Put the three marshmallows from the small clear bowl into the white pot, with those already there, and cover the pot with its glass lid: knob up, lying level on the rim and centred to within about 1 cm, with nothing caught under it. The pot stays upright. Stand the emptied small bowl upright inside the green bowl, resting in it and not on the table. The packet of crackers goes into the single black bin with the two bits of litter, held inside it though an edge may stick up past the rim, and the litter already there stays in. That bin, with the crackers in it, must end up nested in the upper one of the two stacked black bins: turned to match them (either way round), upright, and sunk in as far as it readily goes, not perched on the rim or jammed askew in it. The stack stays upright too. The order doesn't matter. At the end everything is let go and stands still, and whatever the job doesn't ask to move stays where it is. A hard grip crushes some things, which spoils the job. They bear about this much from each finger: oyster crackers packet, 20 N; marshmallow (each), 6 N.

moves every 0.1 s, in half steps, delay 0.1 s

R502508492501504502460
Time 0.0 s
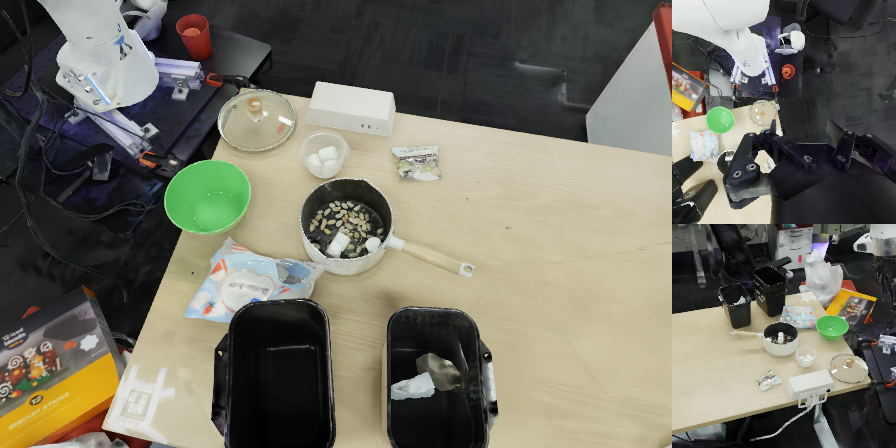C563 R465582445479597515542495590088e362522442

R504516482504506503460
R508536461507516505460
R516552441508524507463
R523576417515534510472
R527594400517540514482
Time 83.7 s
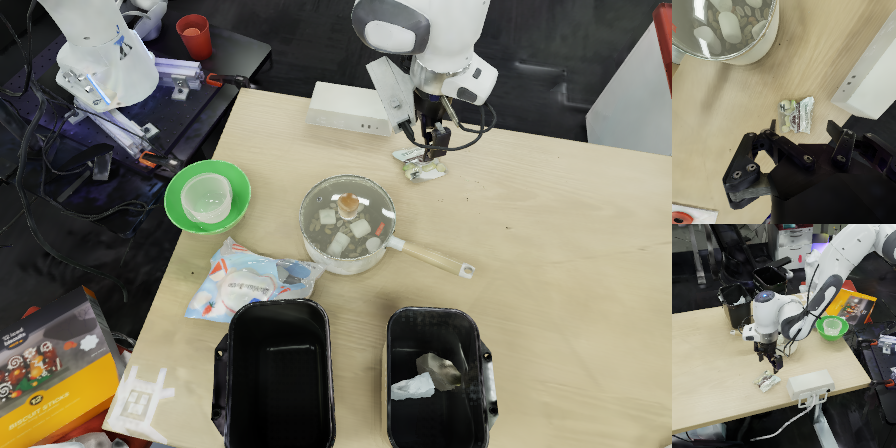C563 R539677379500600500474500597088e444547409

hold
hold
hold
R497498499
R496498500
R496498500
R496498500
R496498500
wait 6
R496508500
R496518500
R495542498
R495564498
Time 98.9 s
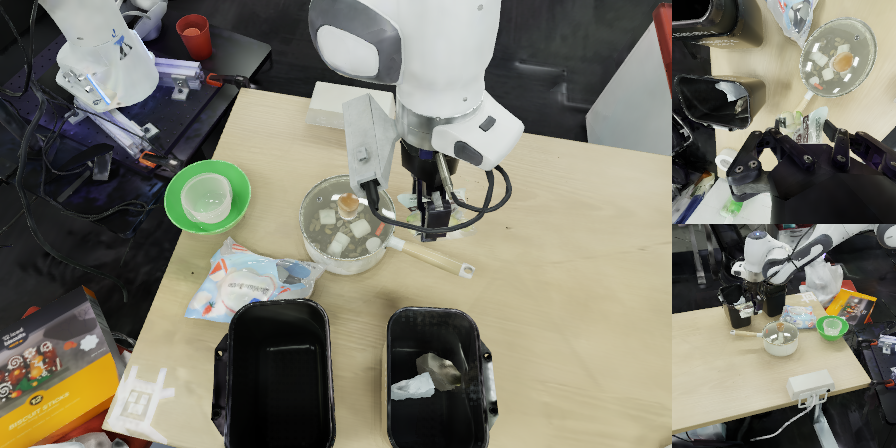C563 R529643318508598484497516599077e433542397

R507506314481510490500
R506508316481510490500
R509514326484508491500
R511518334484506491500
R517522356487504493500
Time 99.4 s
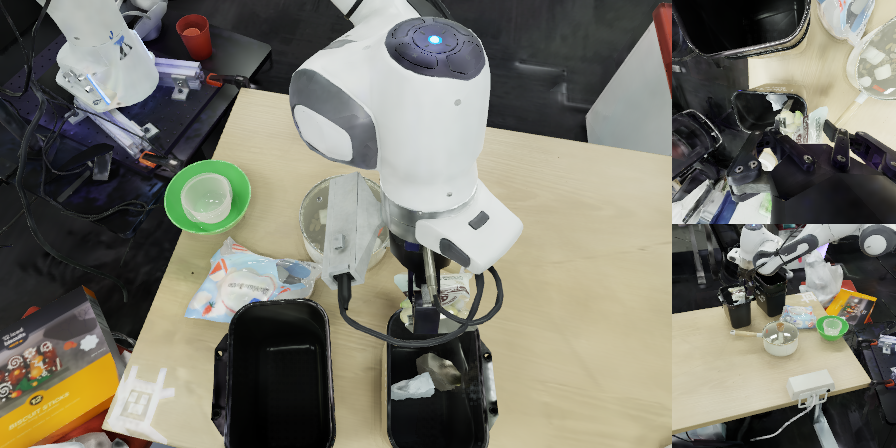C563 R525643287511596474508525597077e435553386

R518526376490502494500
R522522408493500495500
R524518432494498497500
R525512459496496497500
R524508478496494497500
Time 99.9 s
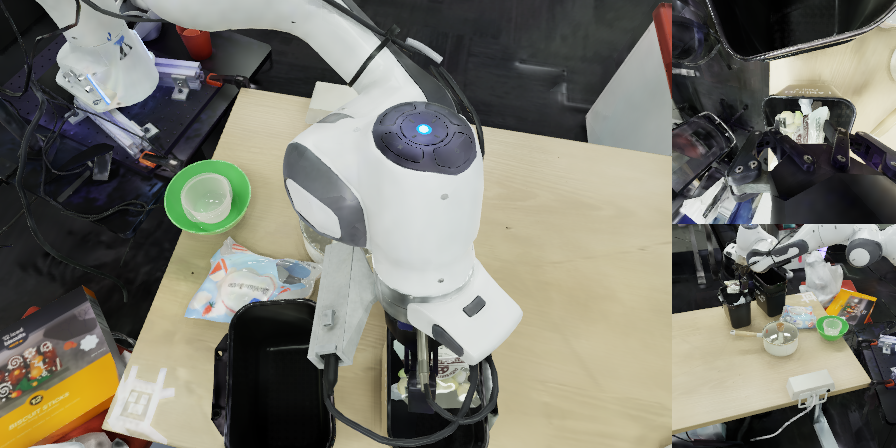C563 R524645268512595469513529595077e437566377

R523506487498494496500
R518504492499494498500
R515504494
R513506495
R511506494
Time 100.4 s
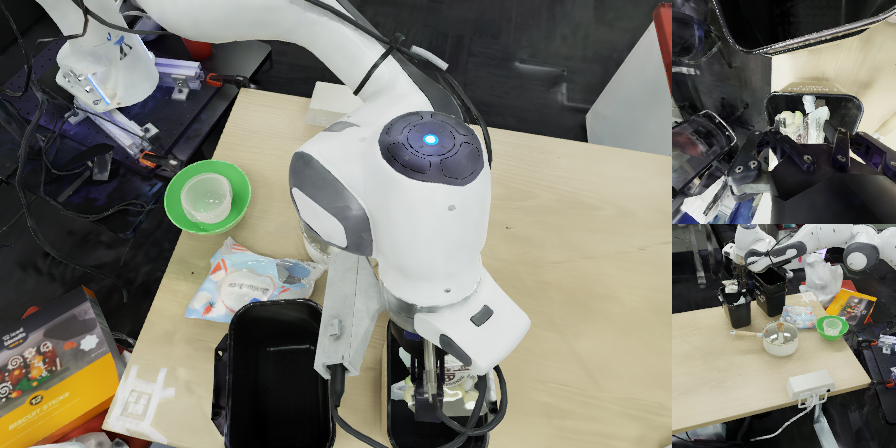C563 R526645266513594469512529595077e438570375

R507506496
R505504497
hold
hold
hold
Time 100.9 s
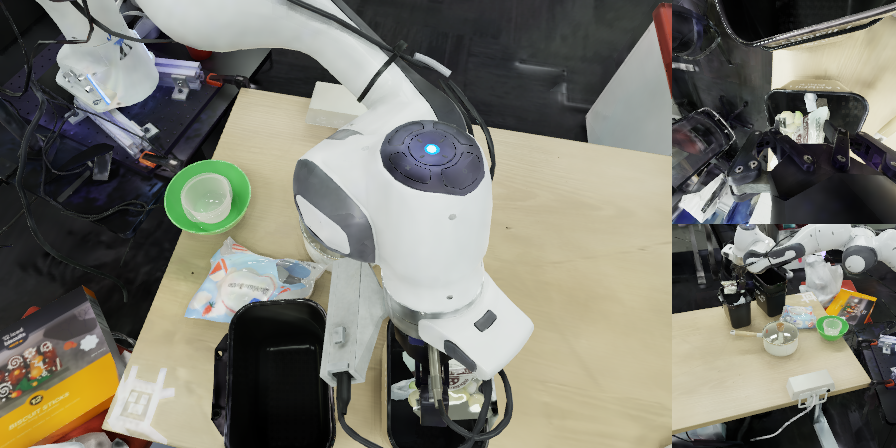C563 R527647265514594469510530595077e439572375

R496498502
R496498502
R496498502
R496500502
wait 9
R498508501498498501500
R499518498496496502500
R501536497493492504500
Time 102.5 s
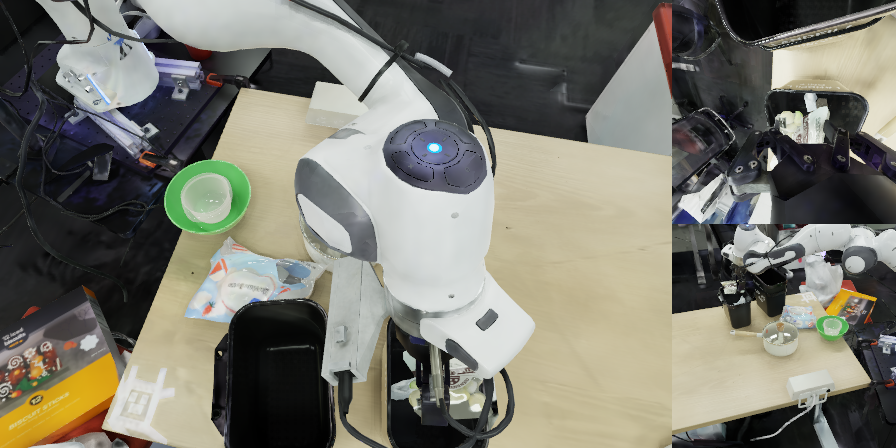C563 R527647266513594469510530595076e439573375

R503550494491488505500
R507562492491488505500
R508570489491490505500
R508570486490492503500
R508568486489494501500
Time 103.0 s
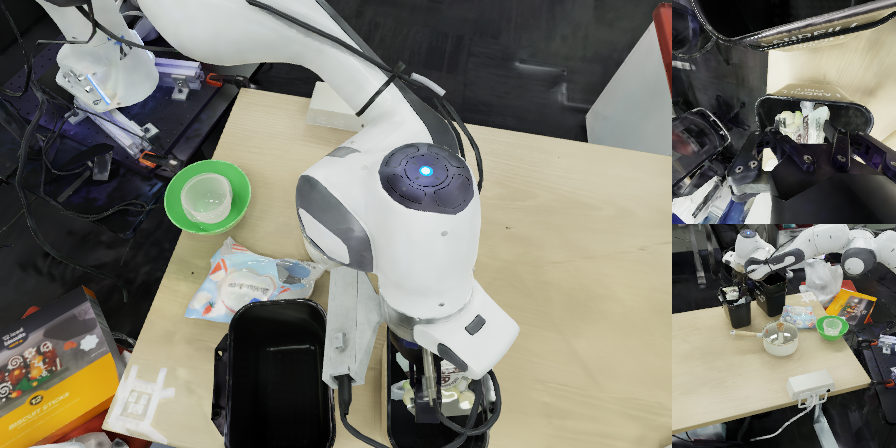C563 R526656267512595470507530595076e439574375

R510558485489494501500
R508550486491494500500
R508534486492496502500
R508524486492496502500
R510512485491496500506
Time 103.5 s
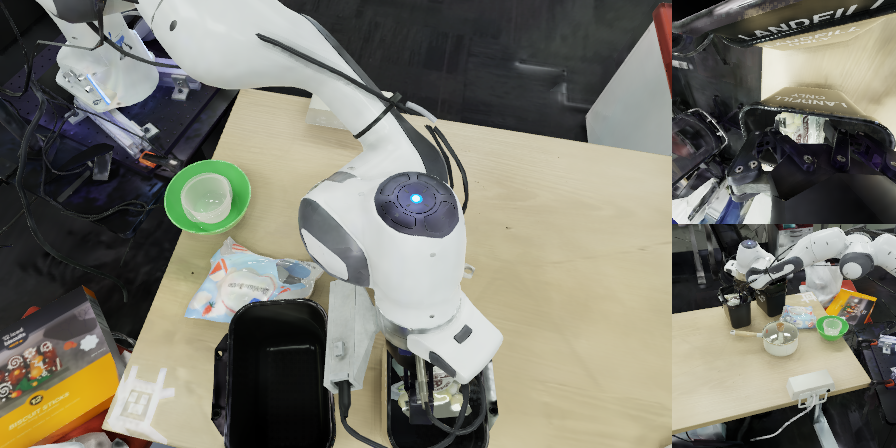C563 R526666267512595470506530595076e440578374

R512506484491496500506
R512504484491496500506
R512504484491496500500
R512504484491496500500
R512504484491496500500
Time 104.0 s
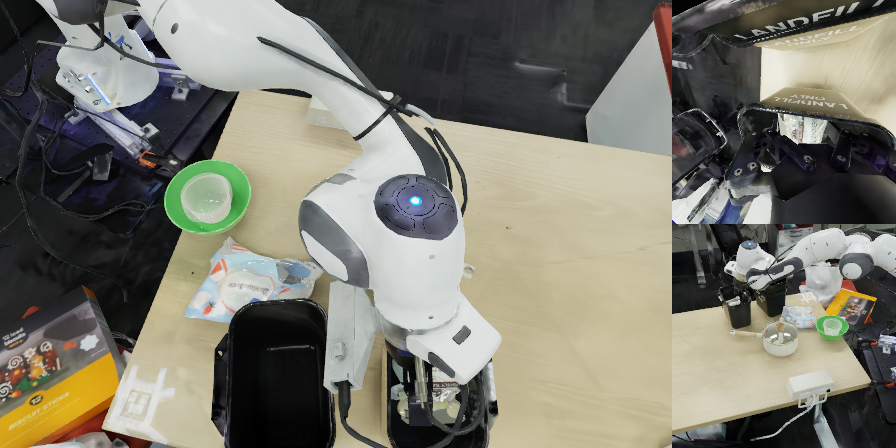C563 R526666267512594469506530595083e440579374

R511506487493496499500
R509506491
R505504493
R502500495
R501498497
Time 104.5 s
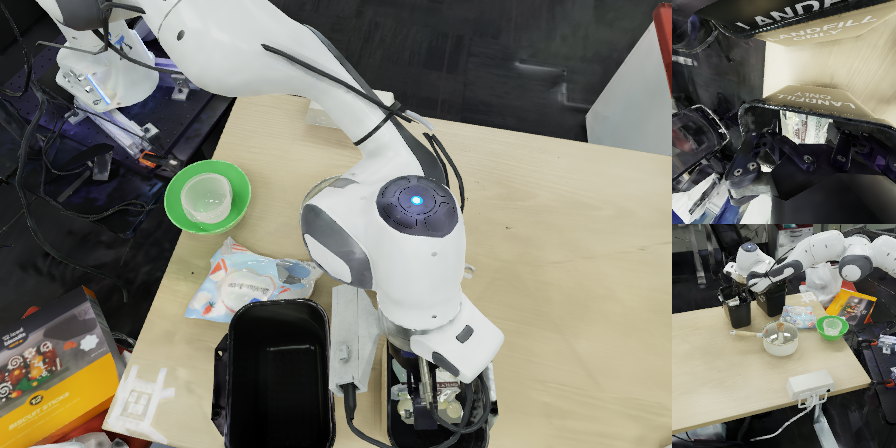C563 R527667265513593466504534594083e441580374

hold
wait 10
R497490504
R497478506
R495450512
R494422517
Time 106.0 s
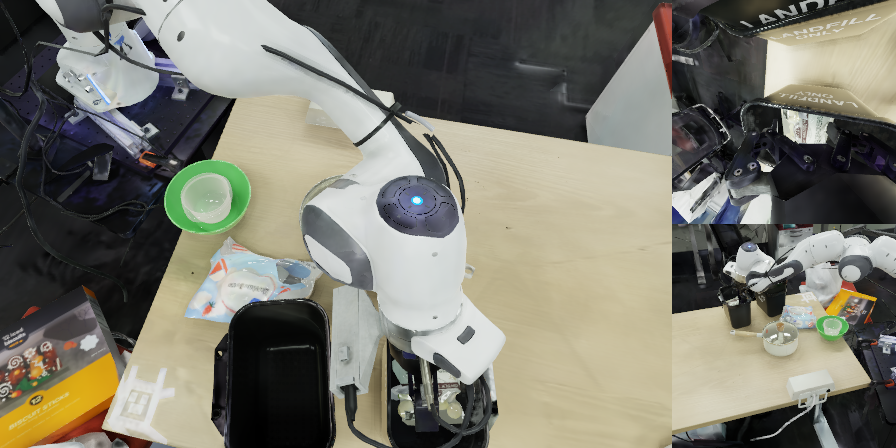C563 R527666264513593466504534594083e441580374

R493402533505500502500
R489392551510500501500
R498406583520500498460
R506422611529500495460
R513448632538500490460
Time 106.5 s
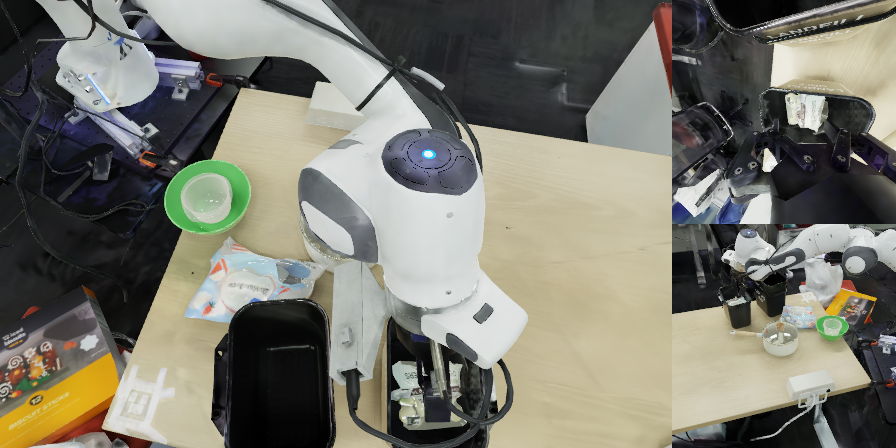C563 R528650268514594468505532595075e439571376

R516464642542498489470
R513476623536498491479
R505482600530498493489
R499488569520498496500
R496492546514498497500
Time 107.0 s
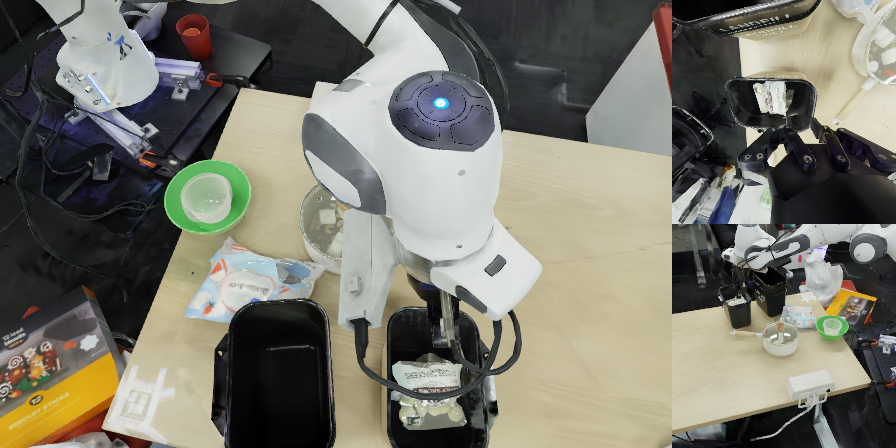C563 R532645285518597484507515599039e437562380

R492494532510496497500
R494494526508496498500
R496492525507496496500
R497490524507496496500
R498490522505498497500
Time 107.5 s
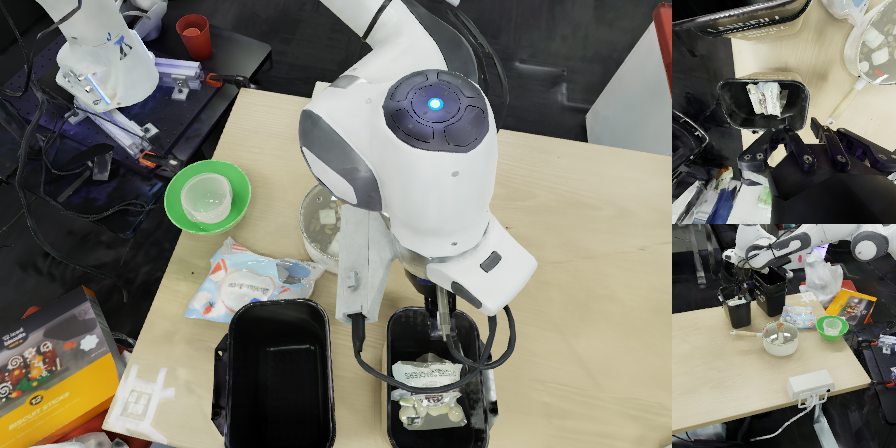C563 R532645288519597488507511599039e436560380

R496492514
R496496509
R497500504
hold
R503504496
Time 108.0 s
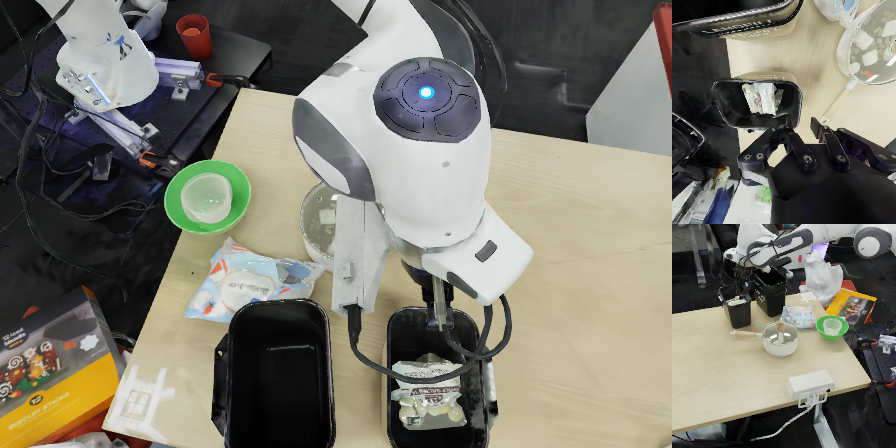C563 R531644291520597490506508599039e435557381

R503502496
R504502495
R504502495
R504502495
R504502495
R504502495
R504502495
R504502495
R504502495
R504502495
R504502495
R504502495
R504500495
R503500496
hold
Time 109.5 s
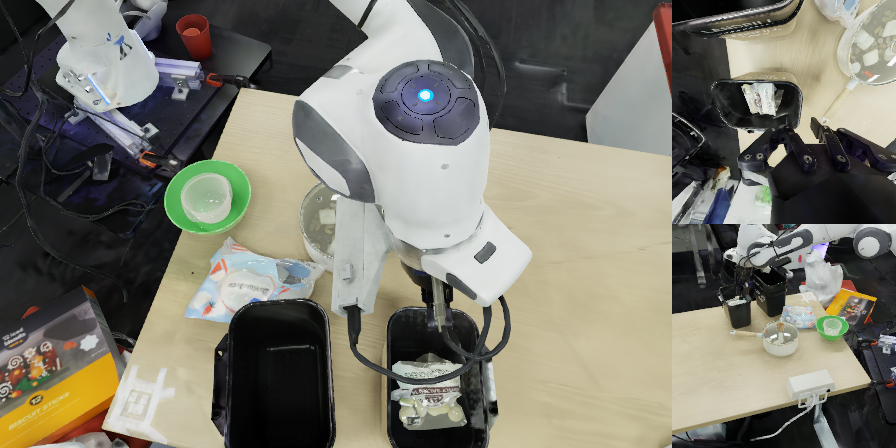C563 R531644291520597490506509599039e435558381

hold
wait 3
R500508500
R500516500
R502536499
R502554499
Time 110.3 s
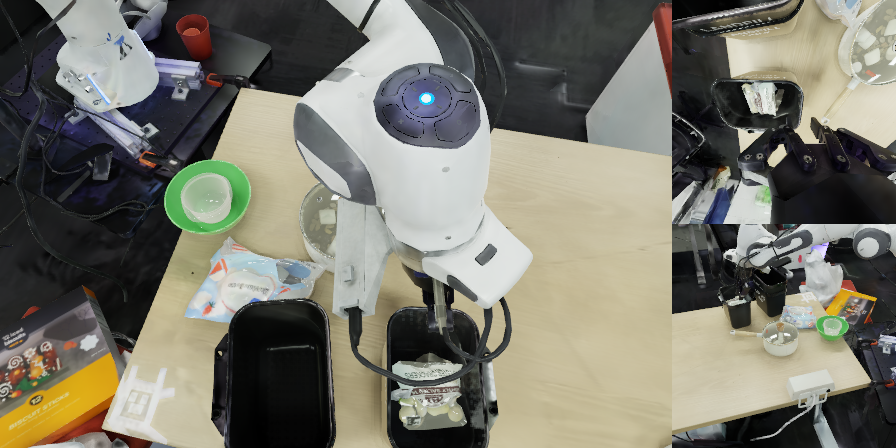C563 R532645290520597490506509599039e435559380

R502566499
R501572502
R499564503
R500554504
R499534507
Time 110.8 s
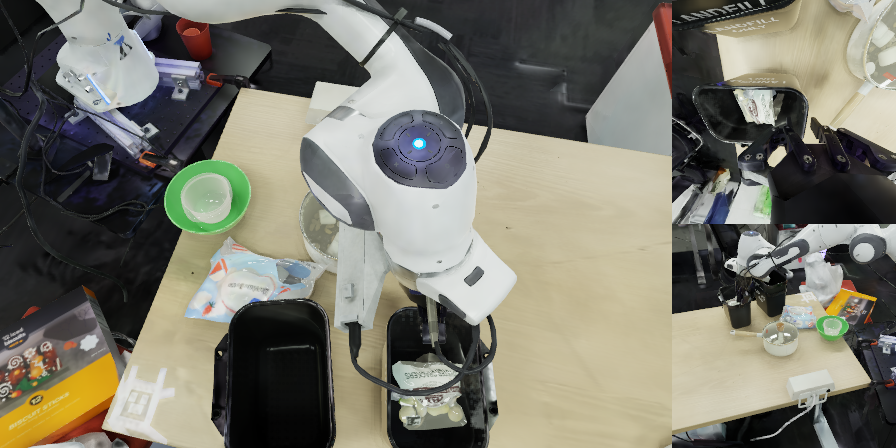C563 R532657289520597490507509599039e437563379

R499520507
R499508507
R499502507
R499500507500498500460
R499500507500498500460
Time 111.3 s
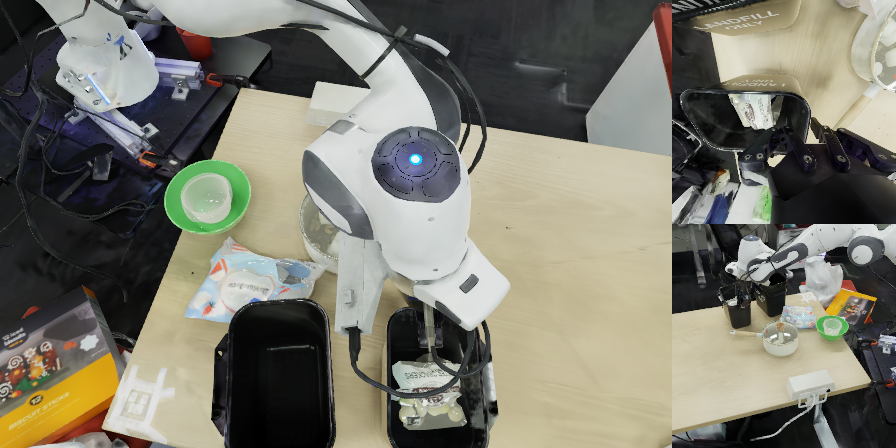C563 R532660289520597490507509599039e438565378

R499500507500498500463
R497500506500498500473
R497500506500498500483
R496500505500498500493
R496500505
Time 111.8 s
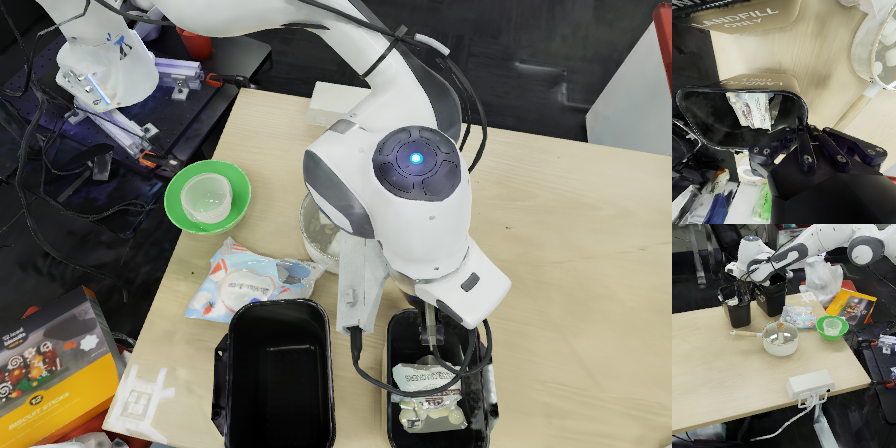C563 R533660290520597490506509599003e438565378

R494500506
R494500506
R496498505
R495498503
R495498503
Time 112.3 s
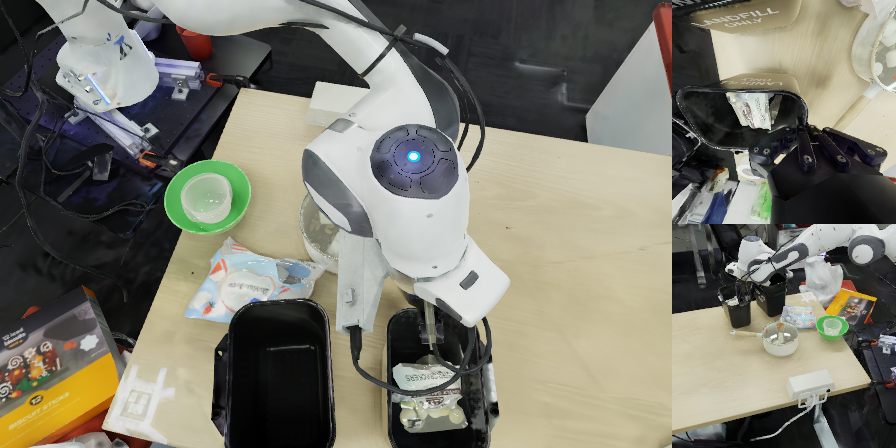C563 R532660290521597490506510599003e437564378

R496498502
hold
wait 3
R500490500
R500480500
R500454500
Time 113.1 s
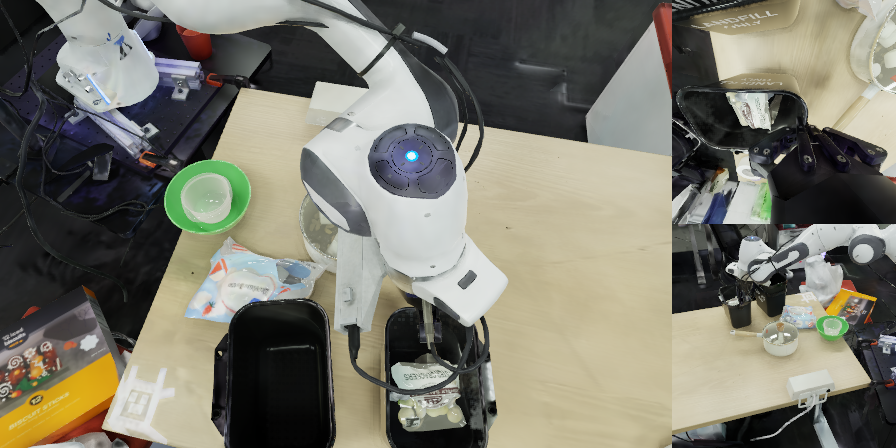C563 R532660290521597490506509599003e437563379

R502430499
R502396499
R503372496
R503350496
R502338495
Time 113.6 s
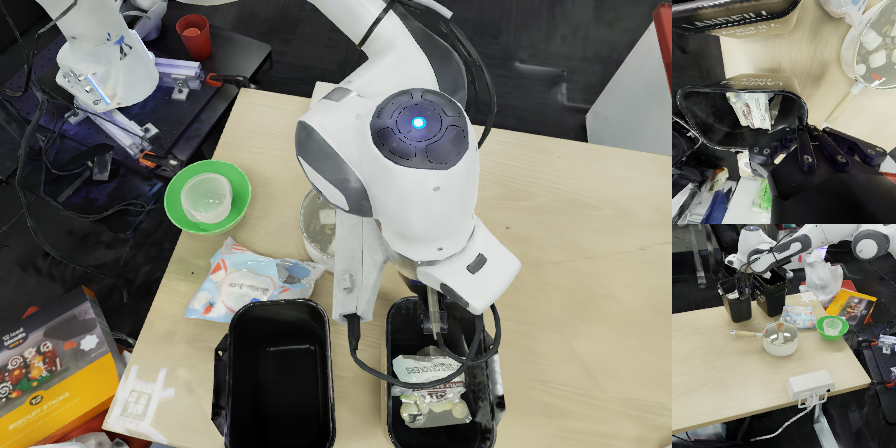C563 R531648291520597491505508600003e435559380

R499328494
R497324490
R487330489
R477338487
R454364487498502501496
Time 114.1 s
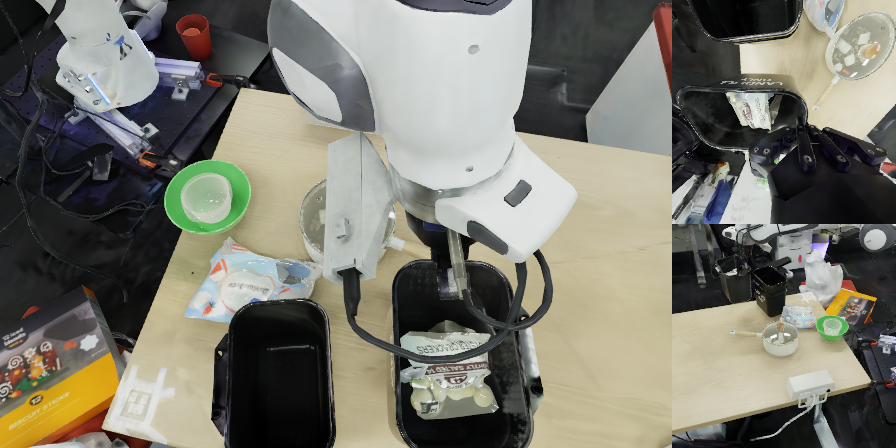C563 R530620292521597492504508600003e431551383

R433384487496500502496
R403420485496496502496
R380444489496494500496
R354472496498492501496
R342486503497490499496
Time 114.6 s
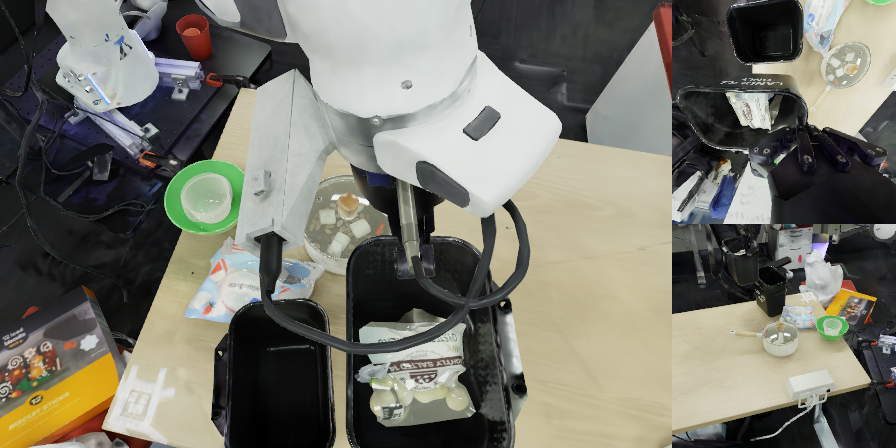C563 R515600290520598492502508600003e423542387

R345494505496490497496
R352500508496492497496
R378502510495494496496
R400502509494494497496
R435500506494496497496
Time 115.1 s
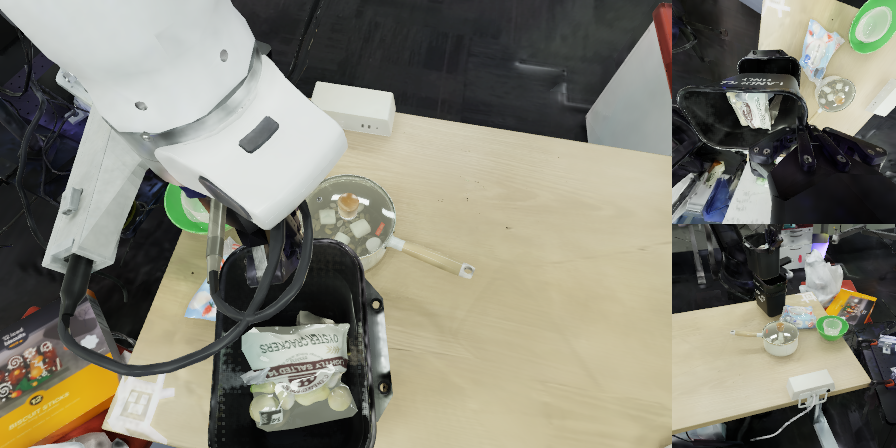C563 R487600290520598495496506600003e409530394

R460498502494498497496
R482494496494498497496
R495492491494500497496
R502488487494500497496
R505488484494502497496
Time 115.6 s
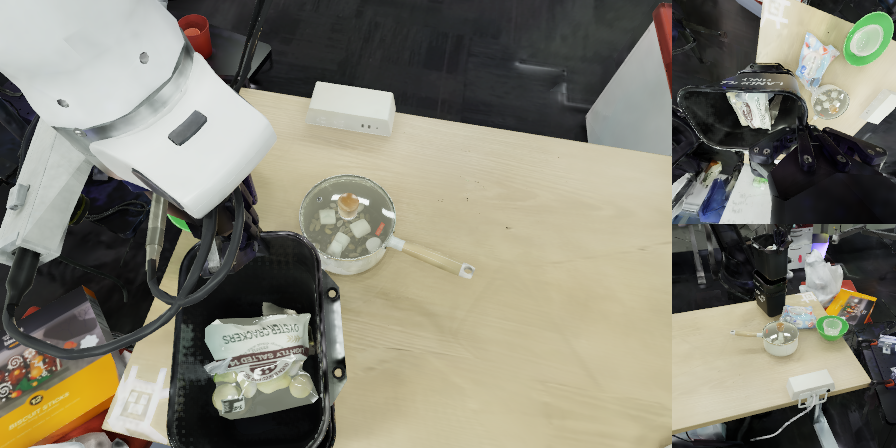C563 R480602292521598495494506600003e404527399

R506486483494502497496
R506486483494502497496
R506486485495500498496
R503490489
R503494494
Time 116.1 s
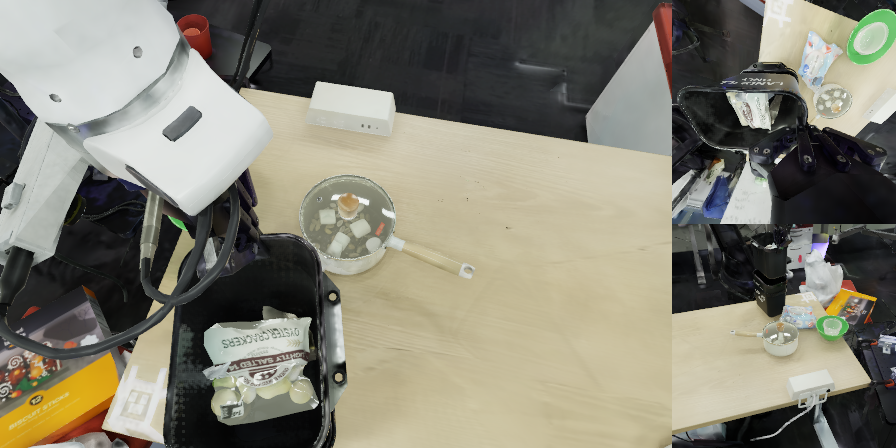C563 R480601291522597493495508599003e404526399

R504496495
R504498495
R503500496
R503500496
R501502497
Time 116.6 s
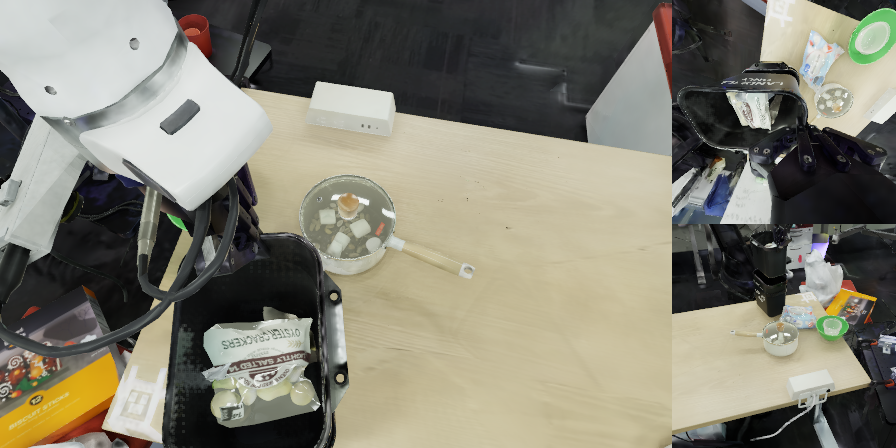C563 R480600291522597492495509599003e404526399

R501502497
R501504497
R501504497
R501504497
R499504498
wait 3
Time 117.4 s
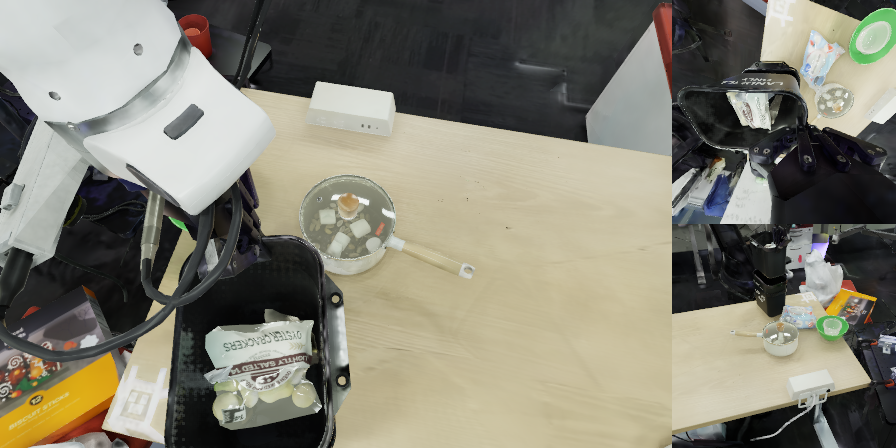C563 R481601290522597492494509599003e405527399

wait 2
R496504502
R495510503498500501496
R495516503
R493520504496498500496
R494524506
R495524503
R496522505
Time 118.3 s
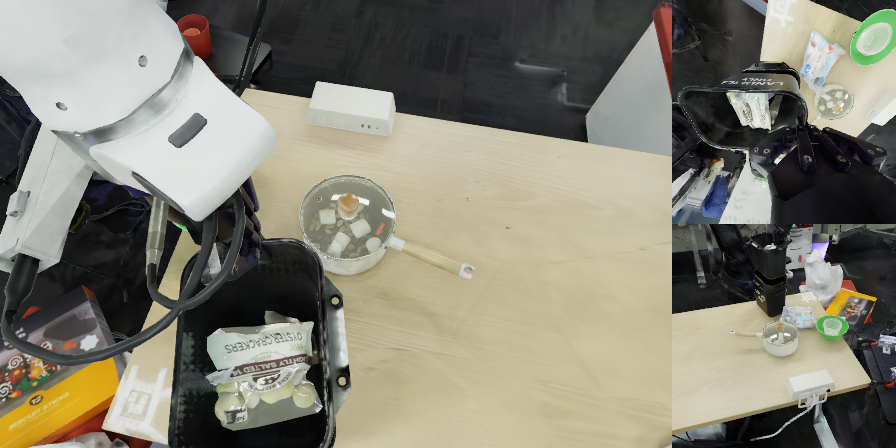C563 R480602290522597492493509599003e405527398

R495520503
R496522502
R496524502
R496522502
R497522504
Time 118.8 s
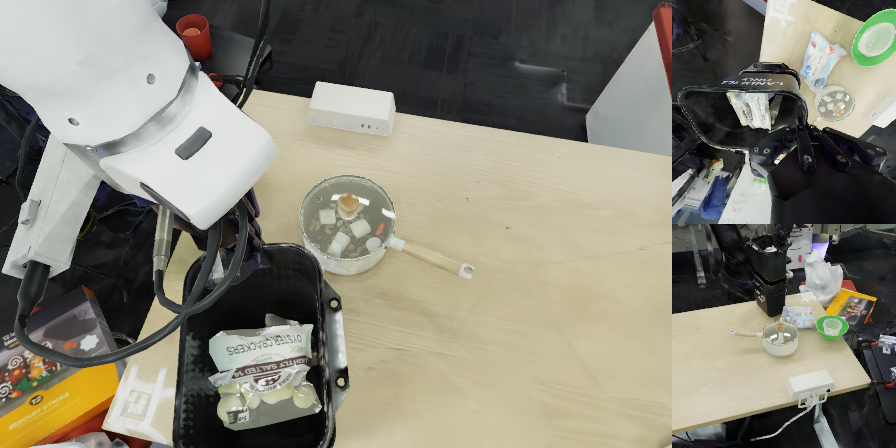C563 R480605290521597492493510599003e405527398

R499522503
R499522503
R499524503
R499526503
R499524503
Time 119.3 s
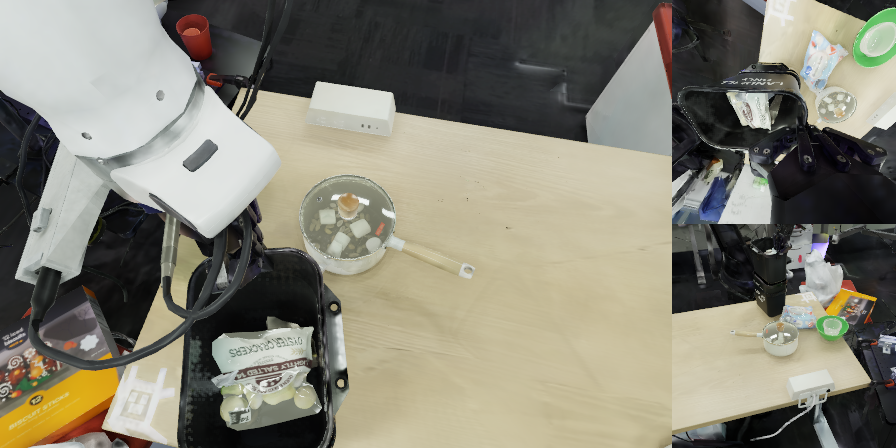C563 R480608290521597492493510599003e405527398

R497526504
R497526504
R497524504
R499524503
R499524503
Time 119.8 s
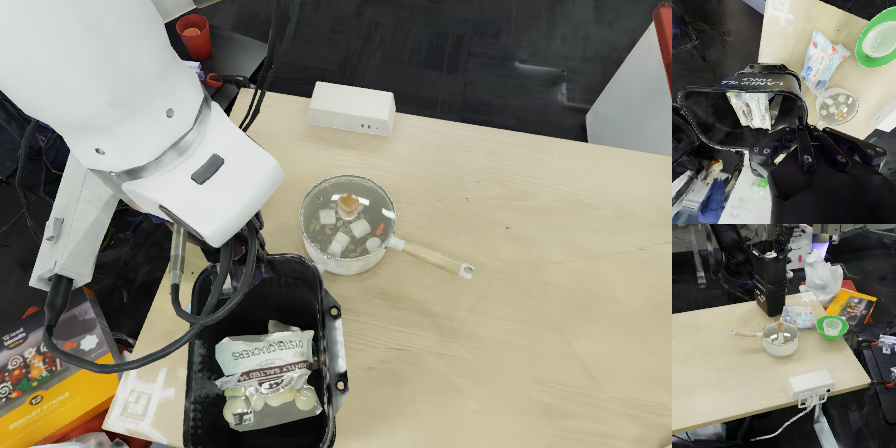C563 R480612290521597492493510599003e405527398

R499524503
R499524503
R497526504
R497524504
R498524505
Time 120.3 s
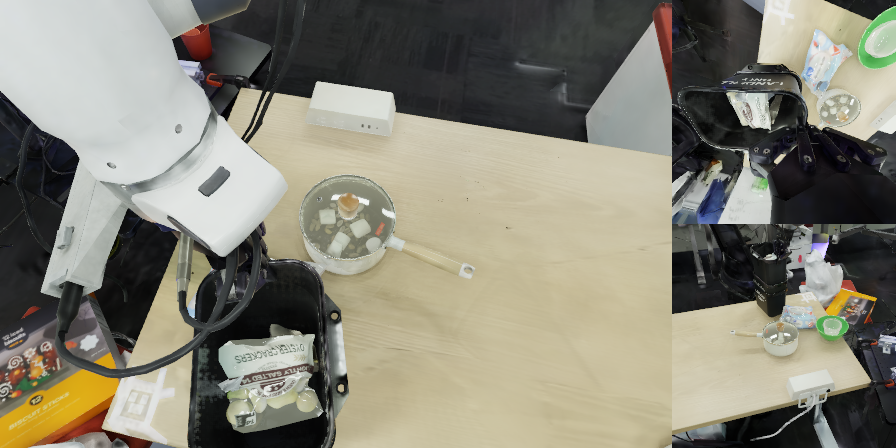C563 R480615290521597492493510599003e406528397

R498524505
R498524505
R498526505
R498526505
R498524505
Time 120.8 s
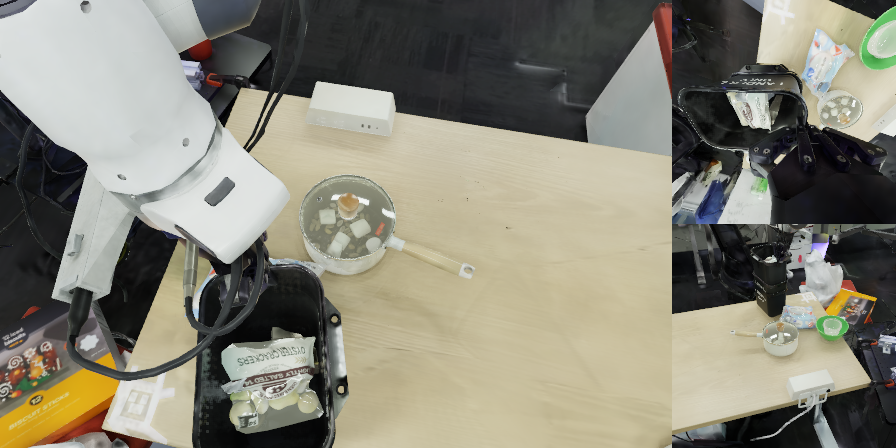C563 R480618290521597491493510599003e406528396

R498524505
R498526505
R498526505
R500500500500500500496
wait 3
R500500500500500500522
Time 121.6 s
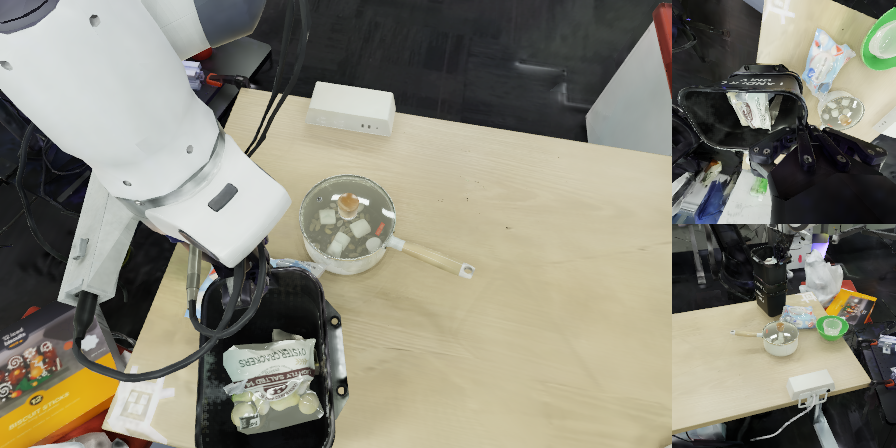C563 R480620290520597491493510599003e407528396

R500500500500500500522
R500500500500500500520
R497504504500500500511
R497508504
R497508504
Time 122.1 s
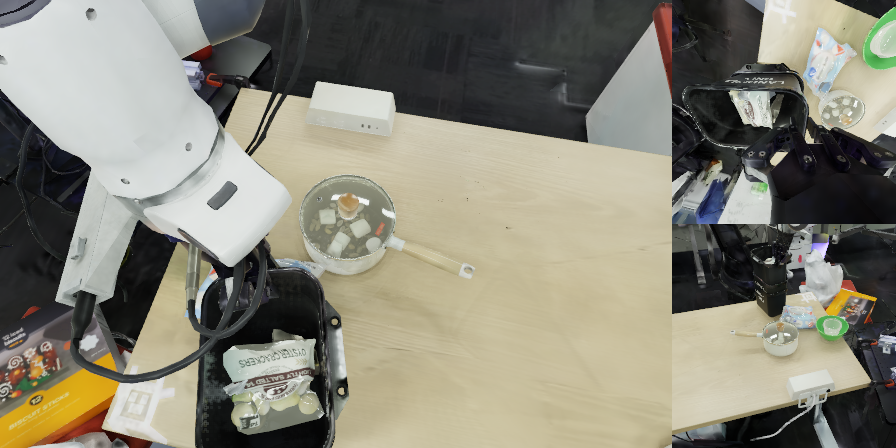C563 R480619289521597491493511599025e407528396

R497506504
R497506504
R497504504
R497502504
hold
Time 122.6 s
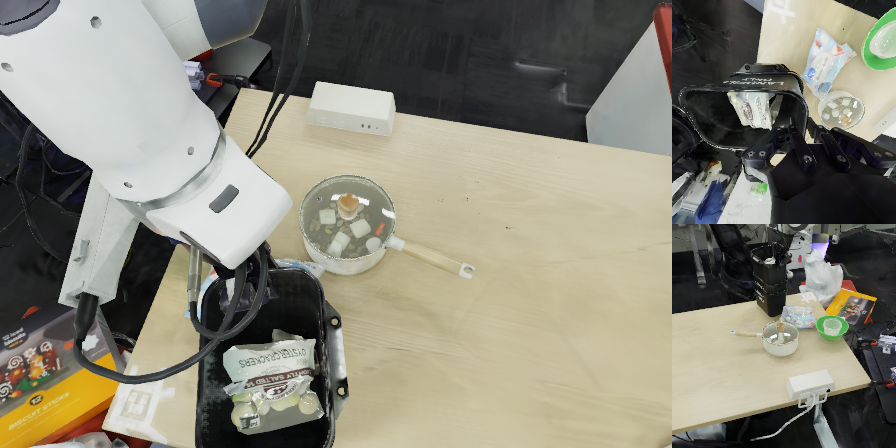C563 R480620290520597491492511599025e407529396

hold
R498488501
R498480501
R495460503
R492440507
R480420518
R471406530
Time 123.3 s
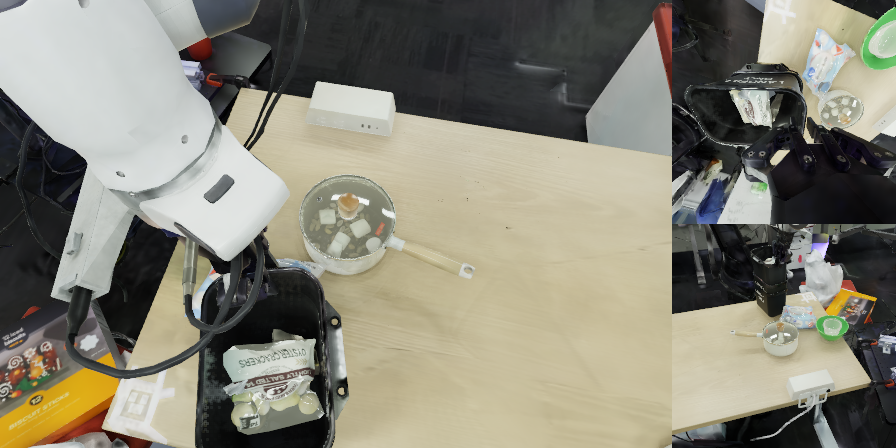C563 R480618290521597491492511599025e406528397

R461408542
R456416549
R460440547
R463460545
R473480533
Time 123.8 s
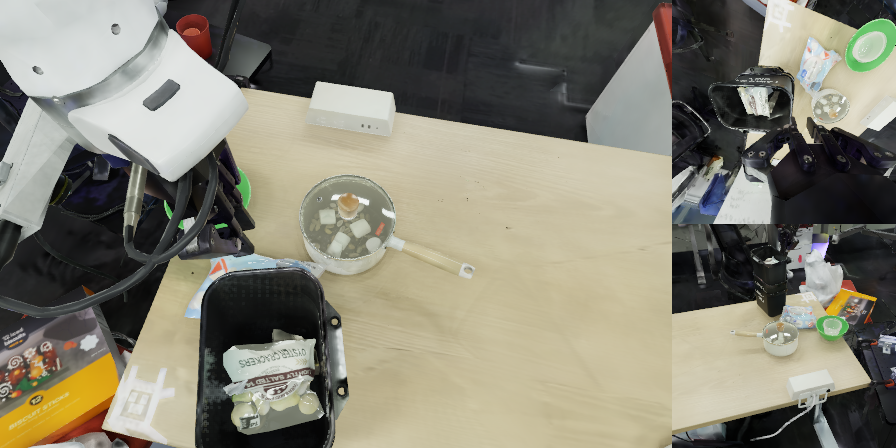C563 R475602296522597490492512599025e401523405

R480492522
R484498513
R489500508
R491500505
R496496505
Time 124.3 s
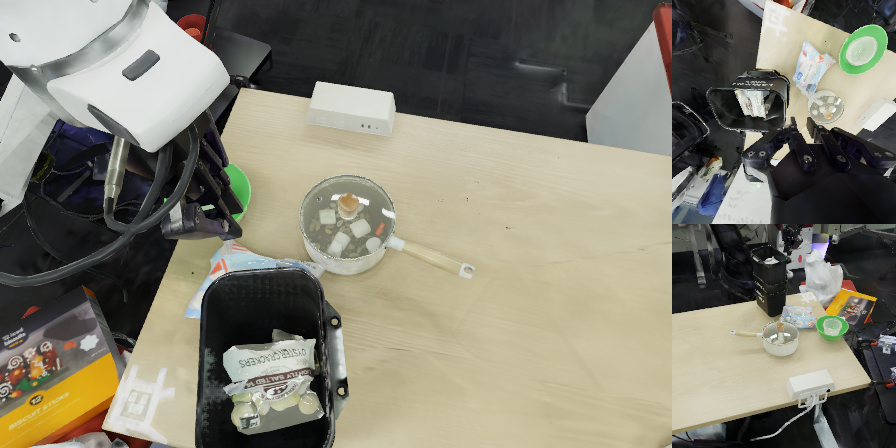C563 R473600299521597491491511599025e398522408

R497496504
R501496502
hold
hold
hold
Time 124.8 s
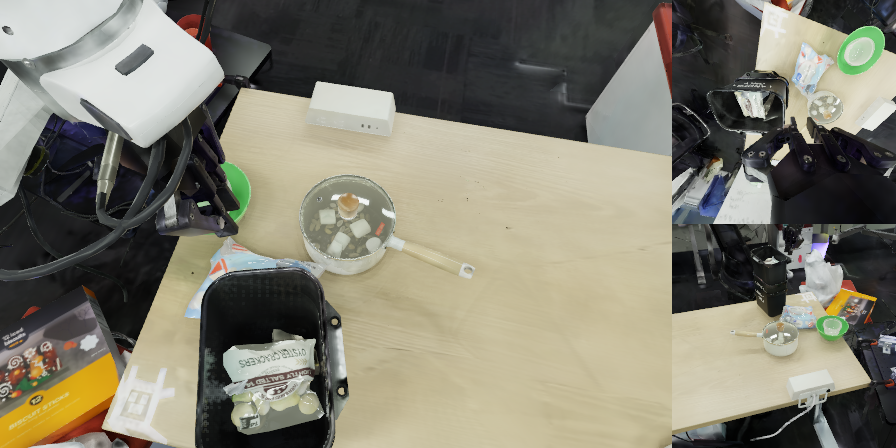C563 R472600299521597491492511599025e398522409

hold
hold
hold
hold
hold
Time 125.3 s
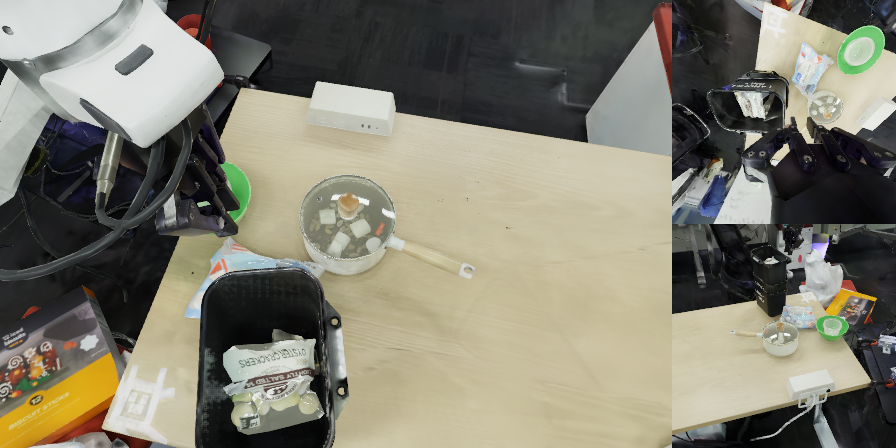C563 R472600299521597491493511599025e398522409

hold
hold
hold
hold
hold
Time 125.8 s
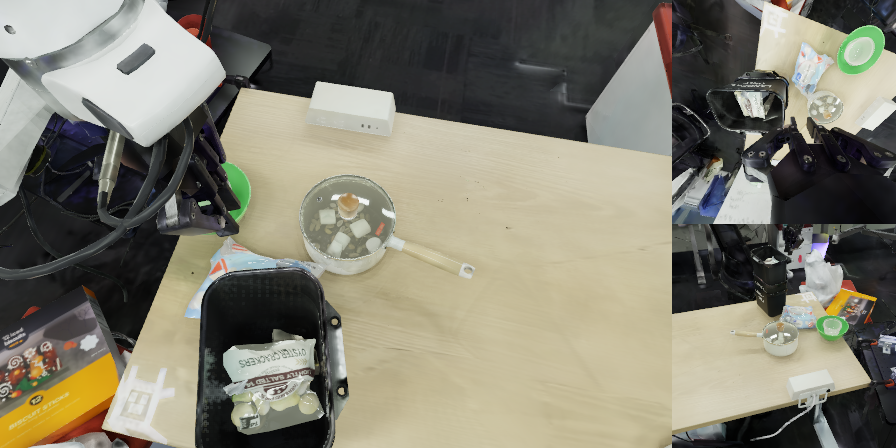C563 R472600299521597491492511599025e398522409

hold
hold
hold
hold
hold
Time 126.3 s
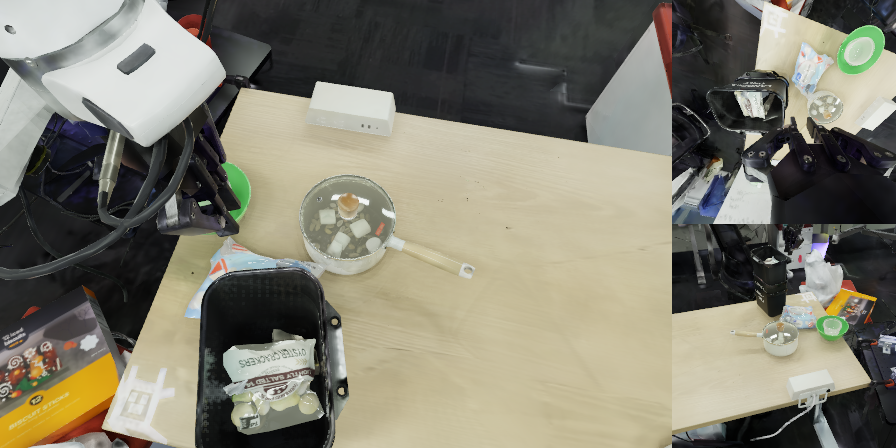C563 R472600299521597491492511599025e398522409

done
